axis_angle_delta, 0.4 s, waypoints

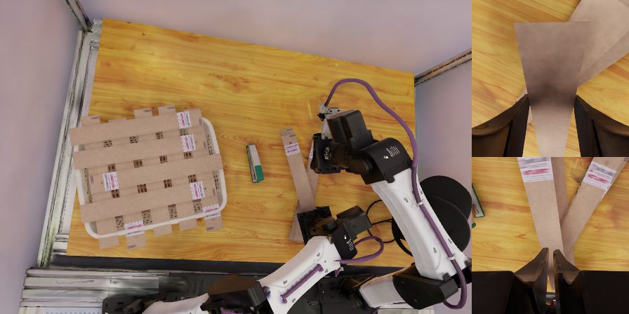R 375 -158 144, 21 0 -98, 8 -100 2, 5. L 234 -181 49, -1 -28 -96, -22 94 -27, 43. Camera 302 198 827, 13 -19 -97, -2 -98 19

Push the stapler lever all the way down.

right position: -0.2 -0.4 1.5; rotation: 0.36 -0.91 -0.21 1.3; gripper: 0.4
left position: 2.6 -1.1 0.1; rotation: -0.80 -0.58 0.17 3.3; gripper: 0.0
